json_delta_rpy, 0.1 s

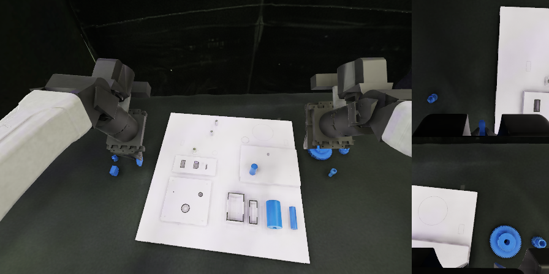R 441 -295 74, 51 -6 -86, -9 -100 1, 36. L 451 146 76, 31 -4 -95, -15 -99 0, 6. Camera 182 -21 533, 57 -1 -82, -7 -100 -4

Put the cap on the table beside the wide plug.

{"right": {"position": {"x": -1.7, "y": 12.6, "z": 2.2}, "rotation": {"roll": 0.1, "pitch": 1.3, "yaw": 1.6}}, "left": {"position": {"x": -0.1, "y": 12.4, "z": 0.7}, "rotation": {"roll": 0.0, "pitch": 0.2, "yaw": 0.0}, "grip": 0.00}}
